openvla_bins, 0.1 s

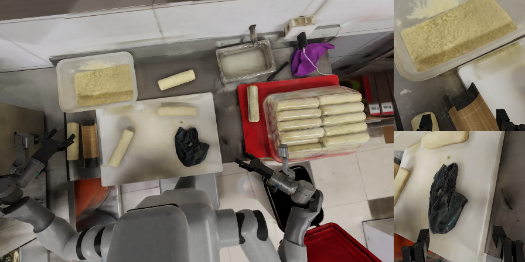R 192 113 806, -77 -45 46, 60 -26 75, 71. L -546 12 768, 22 -71 67, 96 27 -3, 72. Camera 952, 0 -9 -100

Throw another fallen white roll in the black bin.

121 119 126 134 127 119 254 128 128 128 128 128 128 255
